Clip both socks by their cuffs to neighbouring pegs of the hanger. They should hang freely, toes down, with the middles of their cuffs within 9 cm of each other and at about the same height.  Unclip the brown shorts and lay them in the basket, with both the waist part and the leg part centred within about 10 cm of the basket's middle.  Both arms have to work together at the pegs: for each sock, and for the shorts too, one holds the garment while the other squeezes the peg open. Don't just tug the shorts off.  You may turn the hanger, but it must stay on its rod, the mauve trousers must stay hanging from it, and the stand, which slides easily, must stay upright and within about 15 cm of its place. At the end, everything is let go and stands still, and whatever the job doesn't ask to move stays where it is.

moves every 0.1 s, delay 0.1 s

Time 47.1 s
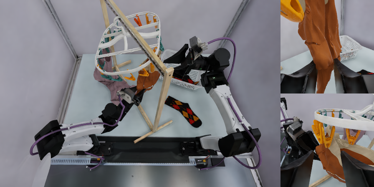C560 R522627359401488506507491599054 L500664360560468574579505438028

hold
hold
hold
hold
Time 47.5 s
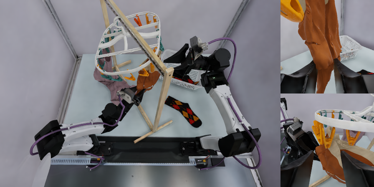C560 R522626359401488506507490599054 L500664360560468574579505438028

hold
R499502501496500502500
R498502501493499503500
R497503502490499505500
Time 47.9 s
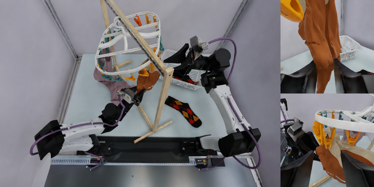C560 R522626358401487506507491599054 L500664360560468574579505438028

R496506504487499505500
R495507506486499506500
R494507508485500506500
R494508509484500507500
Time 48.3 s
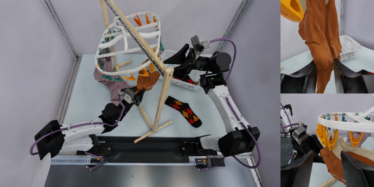C560 R521625357401484505505499600054 L500664360560468574579505438028

R494507509484500507500
R483504509487500506500
R474501509491500504500
R474501509494501503500
